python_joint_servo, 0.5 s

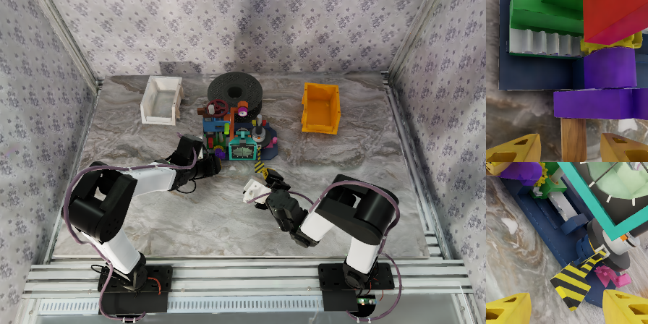R joints 55 103 19 65 30 -36, 281 -51 69, 88 38 -28, 46 -57 68, 41. L joints -29 97 43 3 5 -35, 345 109 31, 51 -36 -78, -2 -91 41, 32. Camera -161 -6 947, 49 1 -87, -1 -100 -1
right.servo_j([0.961, 1.790, 0.324, 1.138, 0.526, -0.628])
right.gripper.move(0.041)
left.servo_j([-0.506, 1.697, 0.756, 0.051, 0.089, -0.606])
left.gripper.move(0.032)

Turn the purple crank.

right.gripper.move(0.040)
left.servo_j([-0.523, 1.739, 0.767, 0.068, 0.073, -0.622])
left.gripper.move(0.033)
